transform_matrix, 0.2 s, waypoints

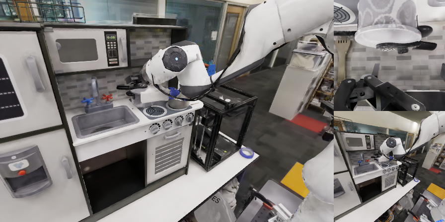R 727 142 668, 85 -19 -49, 22 98 1, 87. Camera 94 530 931, 66 -58 -49, -64 -77 5
matrix: -0.473 0.221 0.853 0.727 0.113 0.975 -0.190 0.142 -0.874 0.006 -0.486 0.668; gripper: 0.087

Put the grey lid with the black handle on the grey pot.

matrix: -0.470 0.223 0.854 0.714 0.113 0.975 -0.193 0.144 -0.875 0.006 -0.483 0.673
